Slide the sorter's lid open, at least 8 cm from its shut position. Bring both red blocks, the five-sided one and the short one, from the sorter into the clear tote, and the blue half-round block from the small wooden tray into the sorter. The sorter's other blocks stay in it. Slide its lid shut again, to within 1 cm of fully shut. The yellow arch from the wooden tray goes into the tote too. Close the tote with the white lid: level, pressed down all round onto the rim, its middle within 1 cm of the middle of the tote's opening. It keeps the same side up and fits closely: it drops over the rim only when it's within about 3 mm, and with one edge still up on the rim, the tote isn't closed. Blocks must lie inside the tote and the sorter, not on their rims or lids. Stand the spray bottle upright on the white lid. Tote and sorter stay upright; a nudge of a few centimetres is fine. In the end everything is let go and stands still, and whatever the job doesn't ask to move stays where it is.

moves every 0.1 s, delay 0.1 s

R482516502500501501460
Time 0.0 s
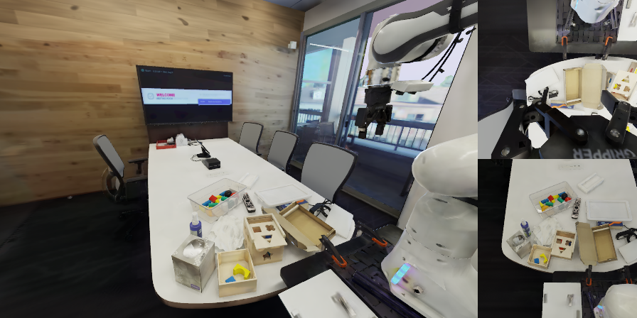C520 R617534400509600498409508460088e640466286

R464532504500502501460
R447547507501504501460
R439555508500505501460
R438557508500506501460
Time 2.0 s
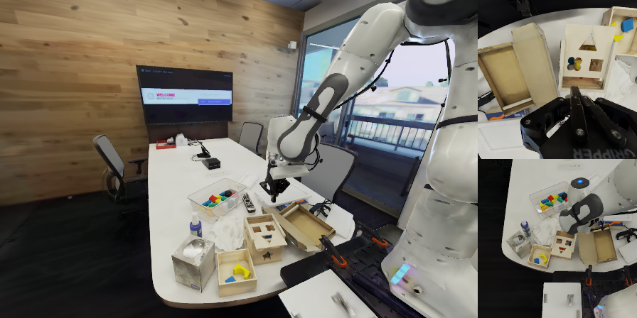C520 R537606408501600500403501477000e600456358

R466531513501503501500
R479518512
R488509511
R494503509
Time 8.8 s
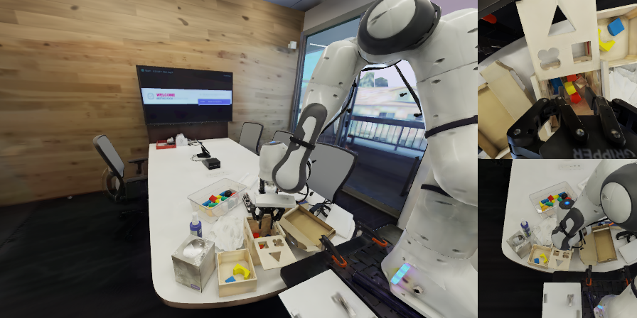C520 R530626393500600493400500504046e585466367

R494493506490525500509
R494494506490525500500
R493495506490525500500
R493495505490523500500
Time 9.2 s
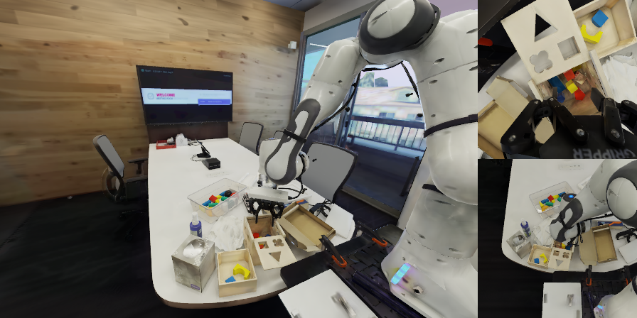C520 R529624395498599486404502529061e588466369

R492496504491521500500
R493498502492516500500
R493499500493513500500
R494500499494508501500
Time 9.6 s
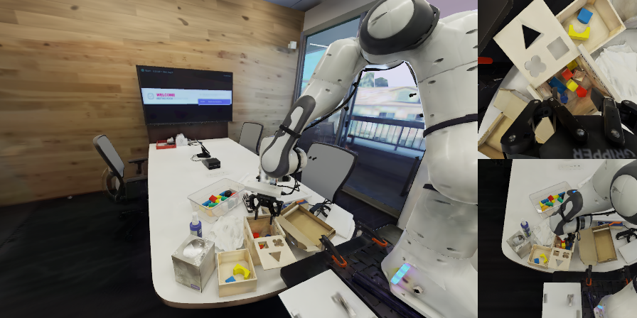C520 R528622397495598481412505547061e589466370

R494501498496505501500
R495501498496503501500
R496501498497503501500
R496500498497502501500
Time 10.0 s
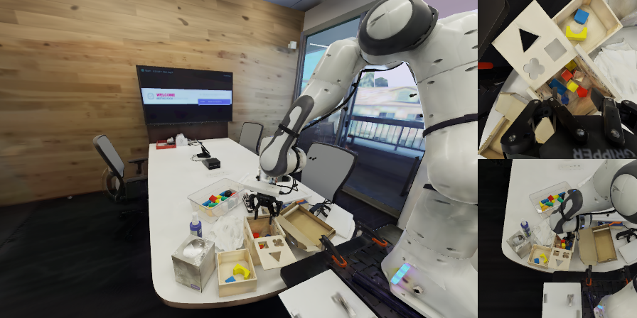C520 R528623397494598480413505550061e589466371

R497500499497501501500
R498500500
hold
hold
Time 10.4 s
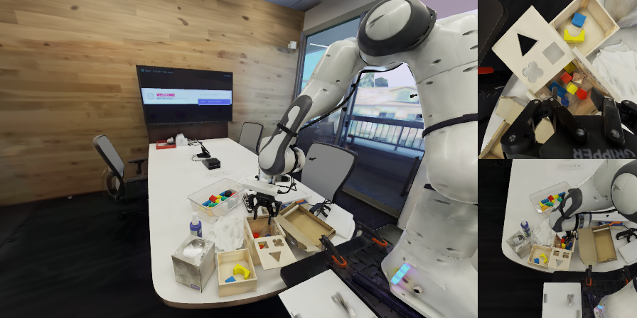C520 R527622397493597477415506552061e589467371

hold
hold
hold
hold
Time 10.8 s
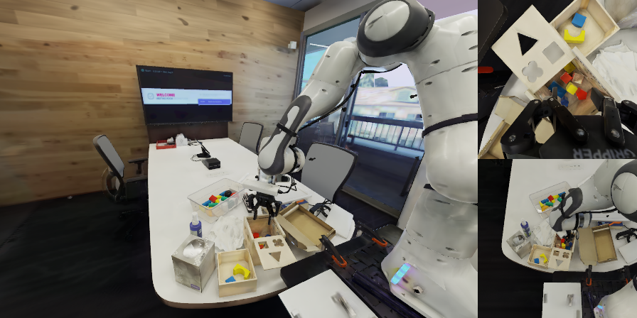C520 R527623397493597477414506551061e589467372

hold
hold
R501515500501500500486
R502530500502500500486
R502534500502499500490
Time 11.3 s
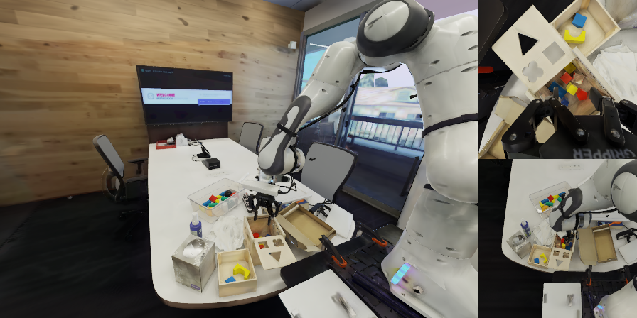C520 R527624396493597477414506550052e588468373

R500543503503499500500
R499547505504499500500
R498544507504499500500
R497540506504499500500
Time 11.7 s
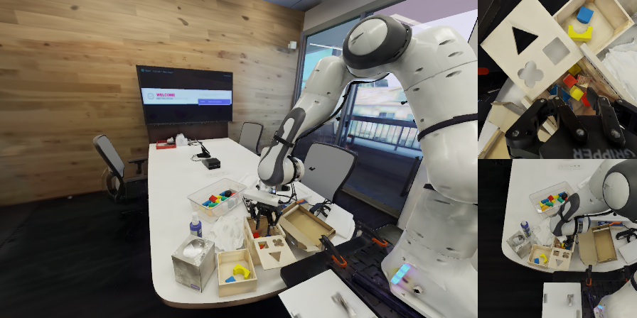C520 R528635395493597476414507551047e584475378

R497534507504498500500
R497528508504498500500
R498524508504498500500
R498522508504498501500
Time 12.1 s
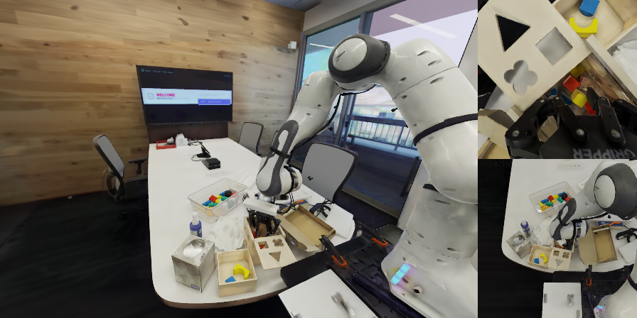C520 R528644395494597475414507551047e580481382

R499520507505499501500
R500520506505499500500
R500519505504499500500
R499518504504499500500
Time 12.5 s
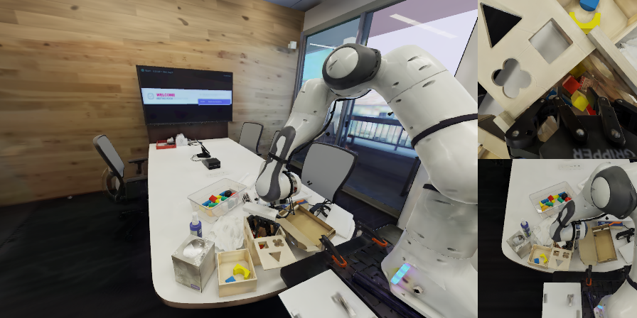C520 R528648395493597476414507551047e578485384

R499514505504499500500
R500513504504498500500
R501512503504498500500
R502511503504498500500
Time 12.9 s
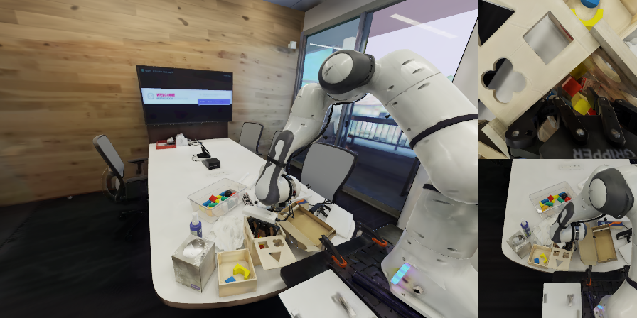C520 R527651395493597475414507551047e577488386

R502509504504498500500
R502508504504498500500
R503506504504498500500
R502505504504498500500
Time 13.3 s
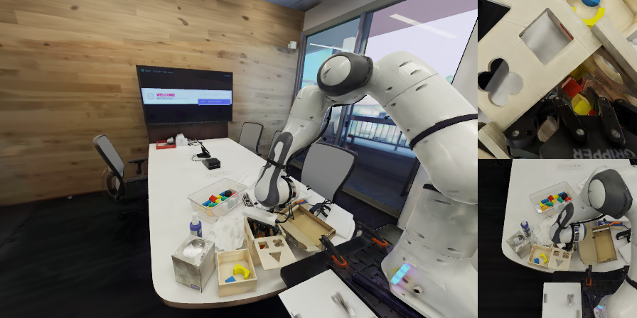C520 R528652394493597475414507551047e577489386

R501505501500499501500
R500505498495501502500
R500504499495501502500
R500503499496501502500
hold
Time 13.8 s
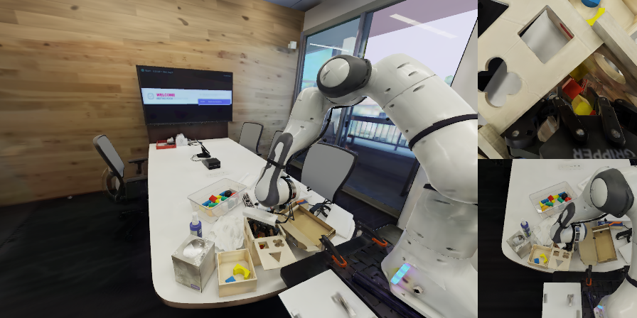C520 R527653394492596473415507552047e578490388

hold
R501500498
hold
hold
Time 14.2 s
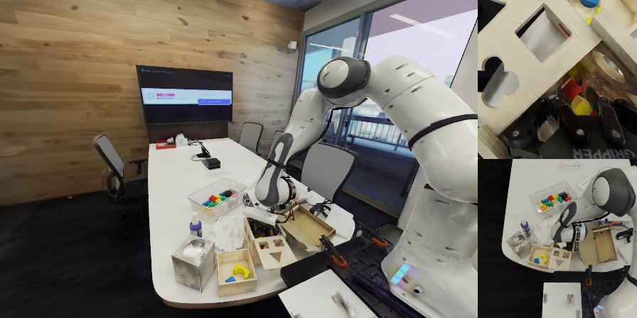C520 R527654394491596472415507552047e579491389

hold
hold
hold
R501500501500500500471
